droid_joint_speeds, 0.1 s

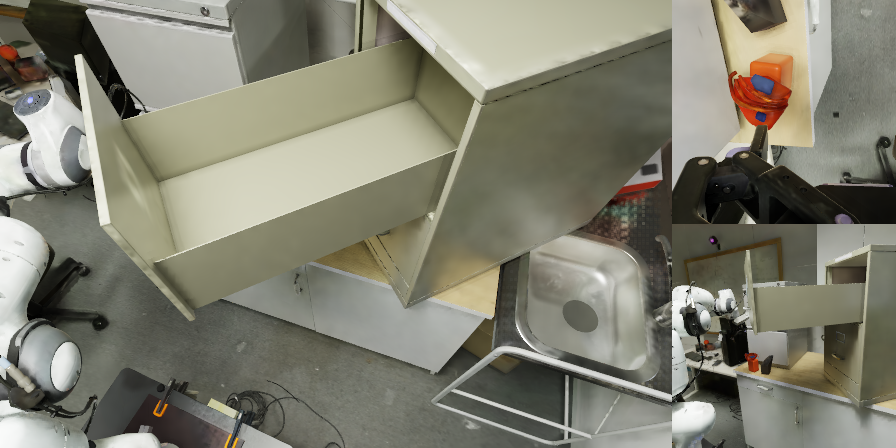R joints 34 6 -4 -94 -5 113 -57, 576 313 306, 26 5 -96, -97 5 -26, 90. Camera 168 -448 1099, 51 22 -83, 39 -92 -1

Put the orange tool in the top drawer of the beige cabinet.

[-0.18, 0.43, 0.02, 0.36, 0.37, -0.05, -0.39, 0.00]
